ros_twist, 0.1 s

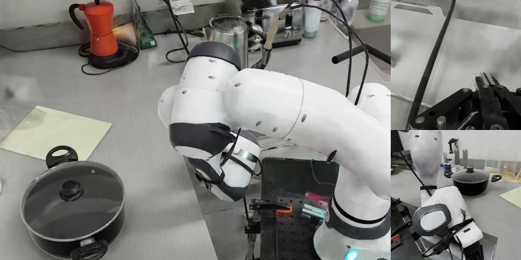R 315 -398 -79, -6 -58 -81, 89 33 -31, 0. Camera 270 659 991, 8 -74 -67, -99 -11 0

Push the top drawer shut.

twist: {linear: {x: 0.007, y: -0.021, z: -0.002}, angular: {x: -0.17, y: 0.01, z: 0.01}}
gripper: {position: 0.000}
